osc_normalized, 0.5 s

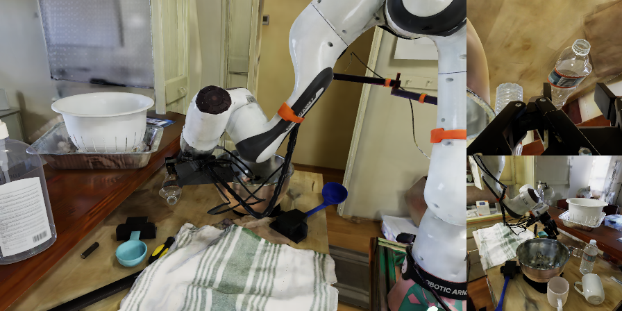R 637 -51 129, 44 -41 -80, 73 68 6, 46. Camera 218 630 539, 34 -85 -39, -92 -39 5

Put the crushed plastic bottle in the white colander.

[0.030, 0.006, -0.055, -0.011, -0.025, -0.024, -0.09]
